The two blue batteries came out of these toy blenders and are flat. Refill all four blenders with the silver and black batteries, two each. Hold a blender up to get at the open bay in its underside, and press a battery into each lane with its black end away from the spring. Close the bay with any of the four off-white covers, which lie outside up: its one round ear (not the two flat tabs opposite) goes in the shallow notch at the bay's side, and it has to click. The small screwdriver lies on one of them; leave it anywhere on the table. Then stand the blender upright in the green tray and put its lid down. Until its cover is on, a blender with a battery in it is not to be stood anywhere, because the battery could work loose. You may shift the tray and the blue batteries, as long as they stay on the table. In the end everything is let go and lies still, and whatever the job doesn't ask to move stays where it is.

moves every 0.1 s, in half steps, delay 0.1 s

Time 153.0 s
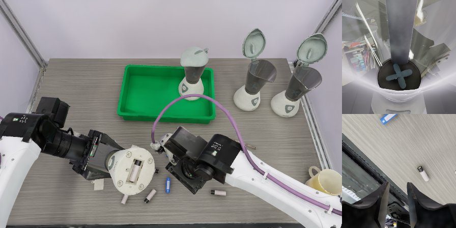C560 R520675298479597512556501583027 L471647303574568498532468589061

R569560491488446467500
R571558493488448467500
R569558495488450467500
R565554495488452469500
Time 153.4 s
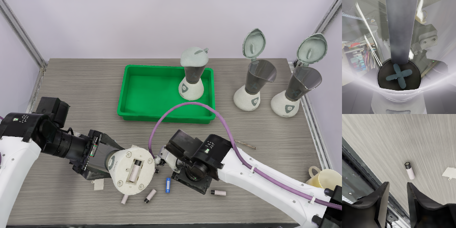C560 R526683299490599505535499594027 L471647303574568498532468589061

R554544496490462473500
R546538495494470477500
R538532495495476484500
R537530493495482486500
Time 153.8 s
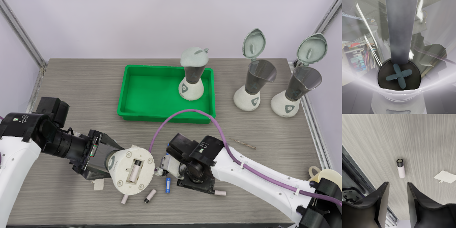C560 R531690300499600502519498598027 L471647303574568498532468589061

R533528492495486488500
R528524494495490488500
R529524492495490488500
R529522492493492487500
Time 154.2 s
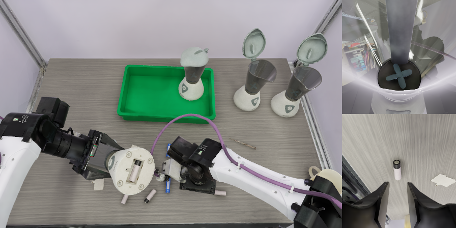C560 R533693300501600502512498599027 L471647303574568498532468589061

R531522490493492487500
R529518490493494489500
R527512488495496490500
R523506486495498492500
